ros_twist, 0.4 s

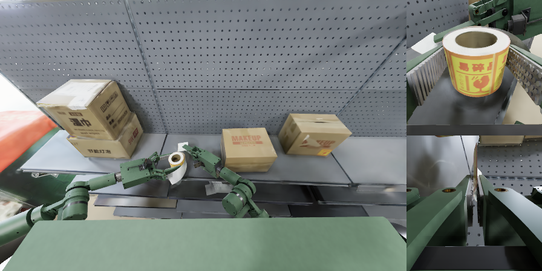R 533 98 57, 68 70 -21, 15 15 98, 3. L 449 138 70, 46 -85 -26, -88 -47 0, 67. Base. Head 0 49. Camera 111 1 609, 67 1 -74, -1 -100 -2

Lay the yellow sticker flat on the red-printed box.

right_twist: {linear: {x: -0.002, y: -0.007, z: 0.044}, angular: {x: -0.17, y: -0.02, z: 0.04}}
right_gripper: {position: 0.000}
left_twist: {linear: {x: 0.002, y: -0.001, z: -0.007}, angular: {x: 0.00, y: 0.00, z: 0.00}}
left_gripper: {position: 0.061}
cmd_vel: {linear: {x: 0.000, y: 0.000}, angular: {z: 0.000}}
head: {pan: 0.00, tilt: 0.00}
